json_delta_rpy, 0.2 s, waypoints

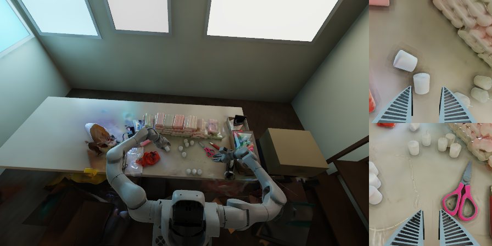R 516 -232 71, 23 55 -80, 92 -38 0, 28. L 601 197 70, 23 -27 -94, 52 -78 35, 53. Camera -114 29 1327, 63 1 -78, 6 -100 3

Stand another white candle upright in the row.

{"right": {"position": {"x": -0.1, "y": 0.1, "z": -0.2}, "grip": 0.25}, "left": {"position": {"x": -1.1, "y": 2.8, "z": -3.9}, "rotation": {"roll": 0.0, "pitch": 1.4, "yaw": 0.5}, "grip": 0.45}}
